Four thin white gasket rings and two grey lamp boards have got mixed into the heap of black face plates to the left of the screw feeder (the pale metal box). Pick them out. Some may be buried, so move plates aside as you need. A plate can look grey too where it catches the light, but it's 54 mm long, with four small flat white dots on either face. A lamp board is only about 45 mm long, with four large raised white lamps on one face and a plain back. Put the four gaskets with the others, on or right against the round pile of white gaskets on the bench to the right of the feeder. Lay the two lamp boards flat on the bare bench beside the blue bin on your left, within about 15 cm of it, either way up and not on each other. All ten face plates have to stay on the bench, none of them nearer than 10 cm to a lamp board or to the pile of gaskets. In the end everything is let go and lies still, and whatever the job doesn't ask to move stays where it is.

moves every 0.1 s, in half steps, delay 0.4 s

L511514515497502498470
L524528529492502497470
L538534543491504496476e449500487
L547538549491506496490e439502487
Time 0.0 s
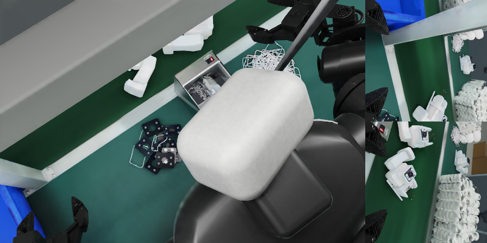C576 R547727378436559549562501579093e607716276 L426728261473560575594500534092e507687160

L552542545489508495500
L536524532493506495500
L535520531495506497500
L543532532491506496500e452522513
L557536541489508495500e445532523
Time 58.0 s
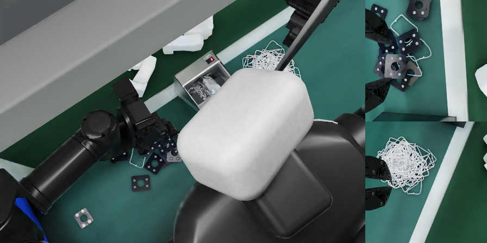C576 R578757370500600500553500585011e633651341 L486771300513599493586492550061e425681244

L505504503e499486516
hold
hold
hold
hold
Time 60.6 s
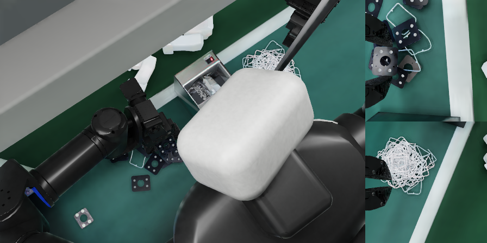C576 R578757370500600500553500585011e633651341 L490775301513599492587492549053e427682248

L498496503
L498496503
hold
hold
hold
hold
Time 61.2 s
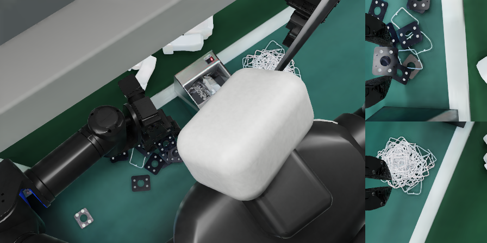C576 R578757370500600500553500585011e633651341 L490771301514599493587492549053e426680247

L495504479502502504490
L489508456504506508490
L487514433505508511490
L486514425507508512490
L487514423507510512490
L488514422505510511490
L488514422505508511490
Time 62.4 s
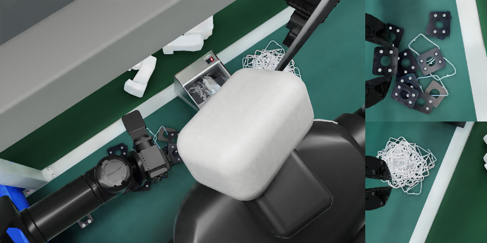C576 R578757370500600500553500585011e633651341 L482774280497600504592501540053e421680229

L496522442501504506490
L495530461499504504490
L500526476
L501520488
L501510496500500500514
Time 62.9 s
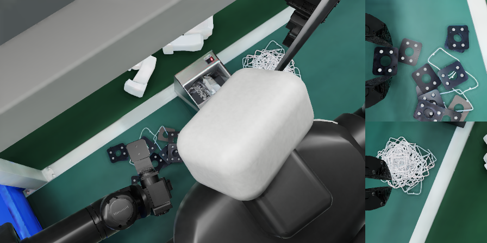C576 R578757370500600500553500585011e633651341 L479777266489599509593507535053e420679219

L502506497500500500508
L502504497500500500505
L502502497
hold
hold
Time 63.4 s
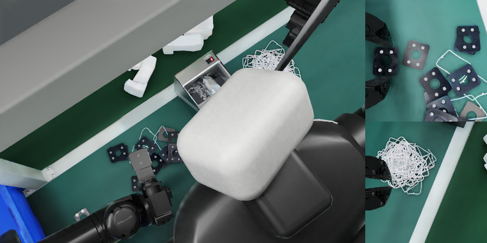C576 R578757370500600500553500585011e633651341 L479781263487599509594509534057e420680217

L501488498
L500474500
L499456502
L499446504
L501456506
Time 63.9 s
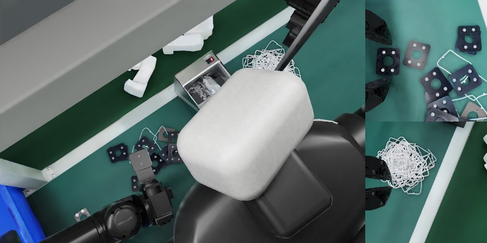C576 R578757370500600500553500585011e633651341 L479781262487599509594509534060e420680217

L499468504
L498484503
L499494504
hold
hold
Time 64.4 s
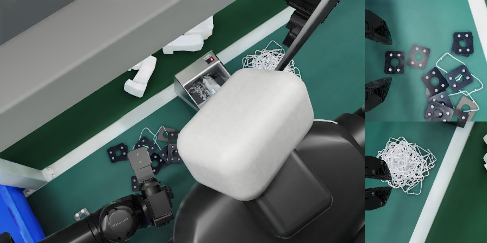C576 R578757370500600500553500585011e633651341 L479771262487599509594509534060e419677215

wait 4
L498502506498496499500e499498504
L493512524498488496500e499502519
L482524555496478495500e499504540
L475528582495470494500e503506560
L473524607497462493500e505504571
L472516622498458492500e507502578
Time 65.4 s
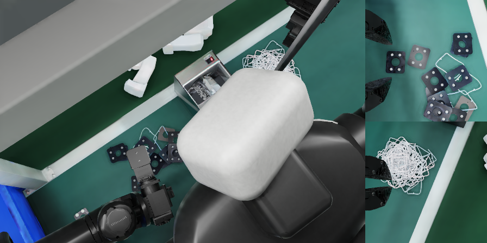C576 R578757370500600500553500585011e633651341 L479770262488599508593509535060e418676215

L475506626500458493500e510498574
L478498621502460494500e511494568
L485494596502468494500e510494553
L489494563502480497500e506494531
L492496529501492498500e502496511
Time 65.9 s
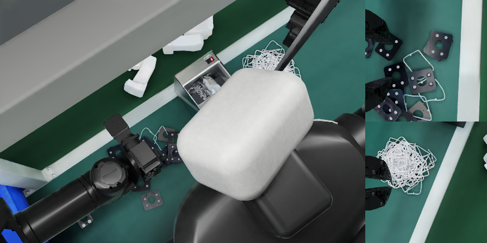C576 R578757370500600500553500585011e633651341 L475776285496600499577504563060e419677231

L495500507
L496500502
hold
hold
hold
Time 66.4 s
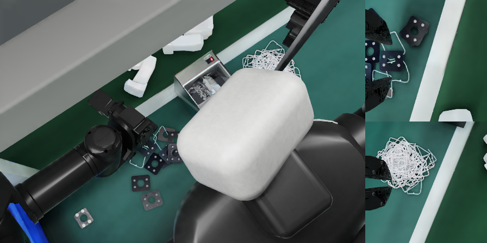C576 R578757370500600500553500585011e633651341 L473775301500600499564500577060e421676241

hold
L497514501502500501493
L499528502502500501493
L501532496498500499494
L502528494
L501520496
L503514495
L502508497
L502506497
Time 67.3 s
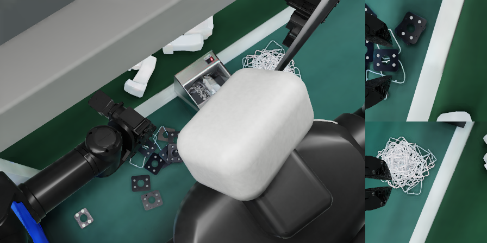C576 R578757370500600500553500585011e633651341 L472779302500600500564500577054e422678242

L502504497500500500480
L502502497500500500480
L502502497500502500485
L502502497500502500490
L502502497500500500490
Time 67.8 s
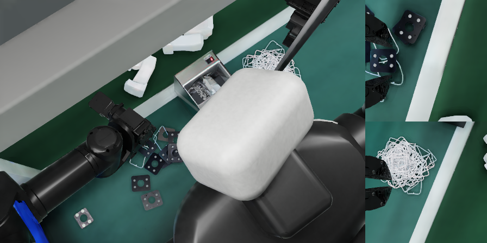C576 R578757370500600500553500585011e633651341 L472781302500600500563500577051e423679242

L502502497500500500490
L502488497
L502474497
L499458502
L497446508
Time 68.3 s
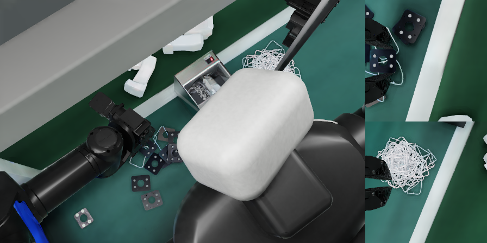C576 R578757370500600500553500585011e633651341 L472781302500600500564500577044e423679242

L496454509
L497466508e491476506
L497482505e494482508
L497492505
hold
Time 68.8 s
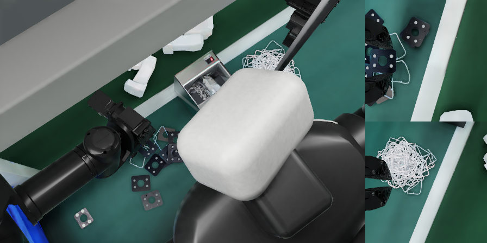C576 R578757370500600500553500585011e633651341 L473774301500600500564500577044e421676241

L501496503
L501496503
L499498502
hold
hold
L496504481
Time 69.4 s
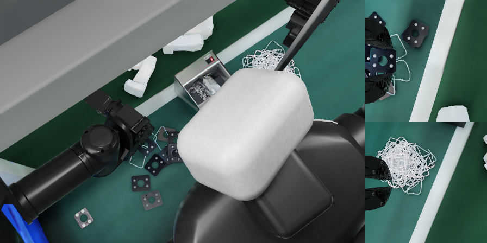C576 R578757370500600500553500585011e633651341 L472771301500600500564500577044e420673241

L494508459
L492516437498500496490
L494518428
L490516430498500496490
L493516429
L491518428498500496490
L497516437
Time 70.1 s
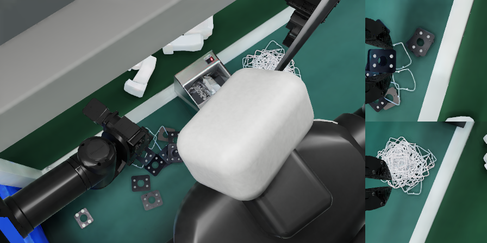C576 R578757370500600500553500585011e633651341 L471772293501600501564499577044e418672234

L495522458
L499530473
L498526482
L497518491
L498508499500500500514
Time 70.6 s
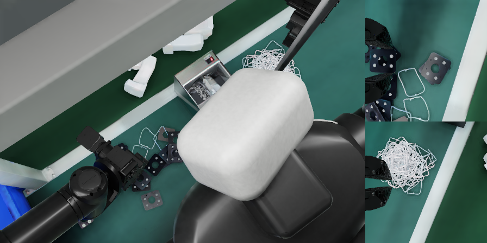C576 R578757370500600500553500585011e633651341 L469776279504600499564498577044e416671221

L501504498500500500508
L501502498500500500505
hold
hold
hold
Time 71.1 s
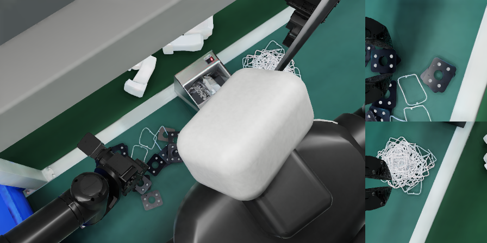C576 R578757370500600500553500585011e633651341 L468780275504600499564498577048e416672220

L499478497
L496456495
L476452481
L460458466501500503500
L451462454
L472478474
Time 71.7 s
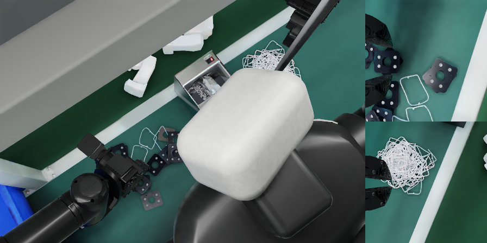C576 R578757370500600500553500585011e633651341 L468778274504600499564498577051e416670218

L473482476502498504500
L472480471
L471480468
L474484478
L480486484501500503500
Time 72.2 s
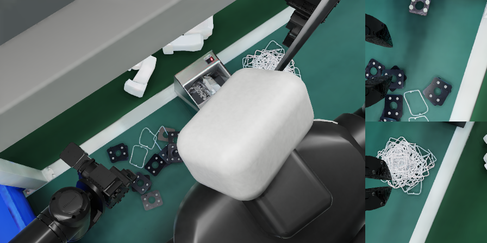C576 R578757370500600500553500585011e633651341 L460769267503600499564499577051e415663206

L485488490
L490490490
L488492492
L489492495
L491492496
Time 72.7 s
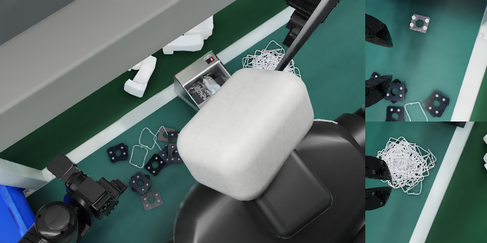C576 R578757370500600500553500585011e633651341 L455765261501600499564500577051e417658196

L491492496
L492492497
L492494497502500501500
L494494498
L497496501
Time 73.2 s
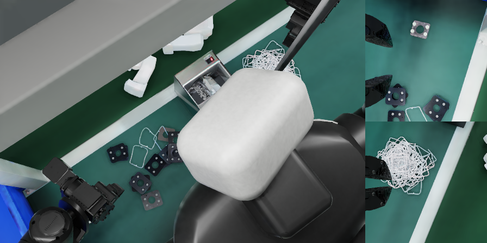C576 R578757370500600500553500585011e633651341 L453764258501600499564500577051e418657192

L498498503
L498498503
L498498503
hold
hold
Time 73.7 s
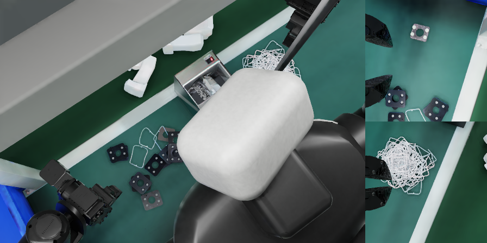C576 R578757370500600500553500585011e633651341 L452763257501600499564500577051e419656190

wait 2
R483490489
R467480477499504502500
R450472471498504503500
R444468472498504503500
R443468470499504504500
R445468470499504504500
R444468464498504503500
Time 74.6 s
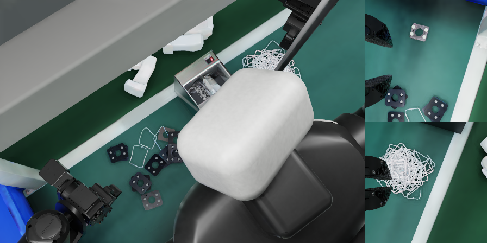C576 R575754366500600499555501583011e632651342 L451763257501600500564500577051e419656190

R442468465498504503500
R464482478
R464484478499502502500
R453478470499506502500
R441474459498504503500
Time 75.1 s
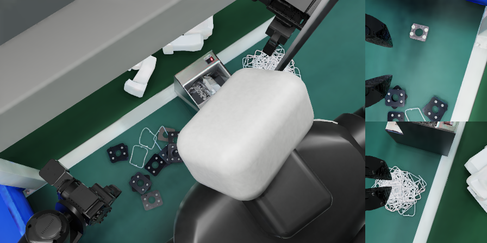C576 R561746358497600498560504580011e629651345 L451763257501600500564500577051e419656190

R464486475
R464488475497502501500
R451486469497506501500
R439482458498502503500e469520517
R465490474e482516509
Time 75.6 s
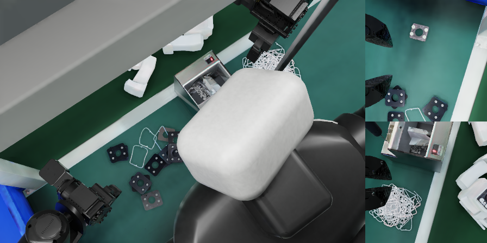C576 R549740351495600497563506578011e625652347 L451763257501600500564500577051e419656190

R462494471498502503500
R448494467499506502500
R437494454496504502500
R463498470
R466498472497502501500
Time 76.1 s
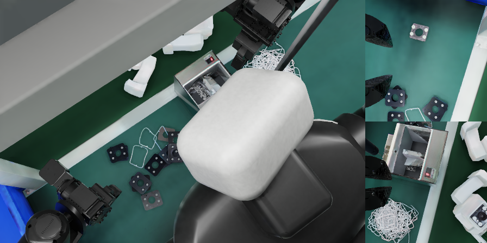C576 R539737345493600496565508575011e619654351 L451763257501600500564500577051e419656190

R452500464499504502500
R440500449498502503500
R467500467
R467500467498502499500
R453502463499506497500
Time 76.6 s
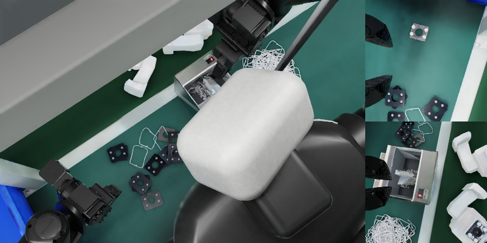C576 R528736338492599495569510572011e612657354 L451763257501600500564500577051e419656190

R444502447499504497500
R468502466e453494512
R467504463499502497500e450490512
R456506462502504497500
R448506448502504497500
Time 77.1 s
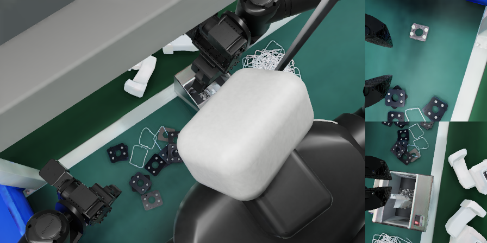C576 R514735328491599495572510569011e599661357 L451763257501600500564500577051e419656190

R468506469
R469516467499502497500e448494501
R460526463501506496500e431494499
R454530454502504497500
R473520472
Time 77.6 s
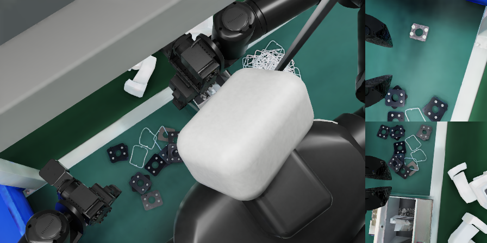C576 R503736318493600496575508566011e584662359 L451763257501600500564500577051e419656190

R481530475501502496500
R473548472502506497500e443506488
R471558461501506496500e435508482
R485534480
R486538485502504497500
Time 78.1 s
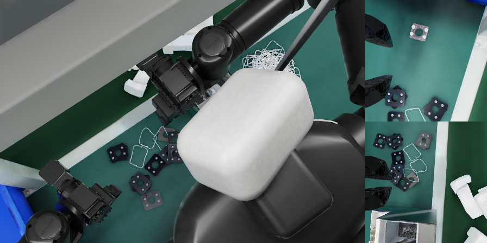C576 R495741311494600497577506563011e571663358 L451763257501600500564500577051e419656190

R482556480502506497500
R484568470501504496500
R491544482e471508485
R493536485501504498500e475504487
R488538492
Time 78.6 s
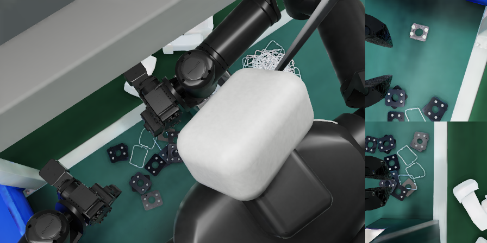C576 R488753305497600499581503558011e559666355 L451763257501600500564500577051e419656190

R492540487499502497500
R495534489
R495526489501502498500
R498518492
R499516494
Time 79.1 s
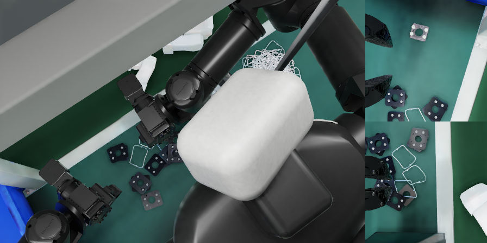C576 R485765301499600500583501556011e552671350 L451763257501600500564500577051e419656190

R498516496
R498514496
R499512497
R499512497
R501512496
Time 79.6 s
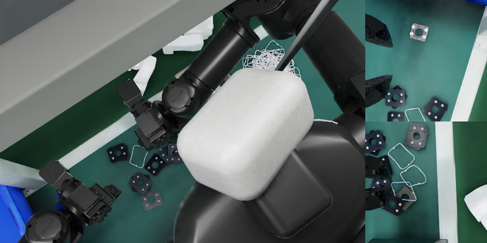C576 R485770299500600500584500555011e550674348 L451763257501600500564500577051e419656190

R499510494
R499506497
R499502497
hold
hold
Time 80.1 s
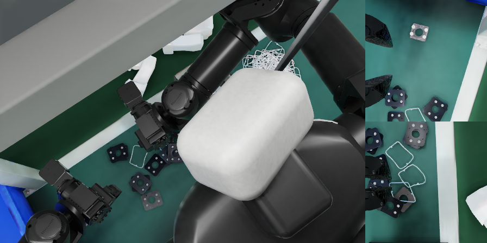C576 R484773299500600500584500554011e549675347 L451763257501600500564500577051e419656190

R499516497
R499532497
R502536497
R502534497
R501524498e508526491
R503514499e512524493
R501506498498502499489
